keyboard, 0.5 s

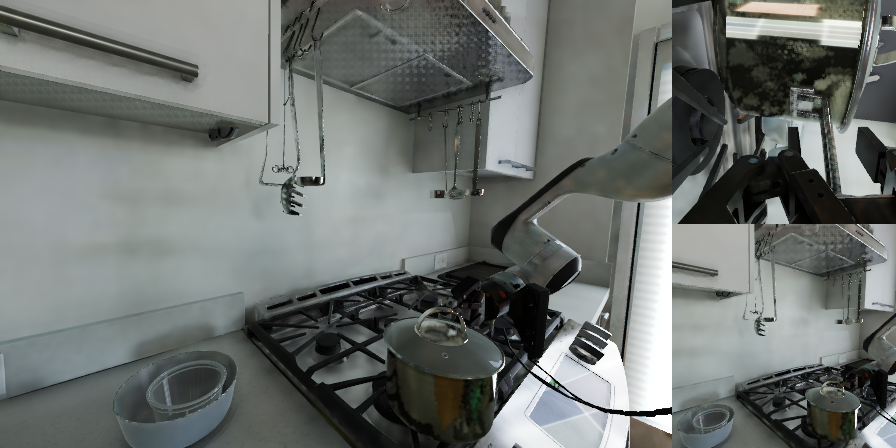R 218 234 504, -87 16 -46, -11 -99 -14, 45. Camera 373, 0 9 100, 100 -2 0

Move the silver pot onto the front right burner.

> x44
